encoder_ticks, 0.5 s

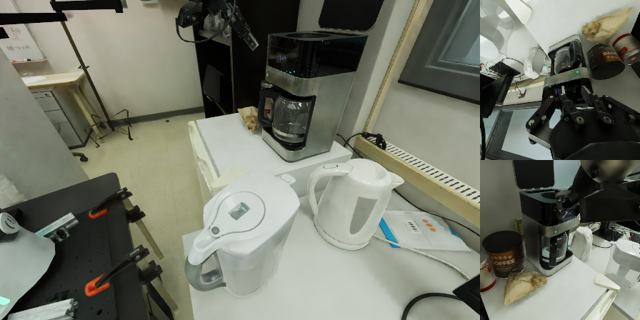R joints 22 7 -1 -114 -49 134 89, 655 141 337, 53 -38 -76, 57 82 -1, 43. Camera 294 -375 414, 41 68 -61, 85 -53 -2
2295,2128,2037,753,1486,3569,3059,43

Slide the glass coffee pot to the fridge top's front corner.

2371,2270,2037,817,1311,3456,3350,46
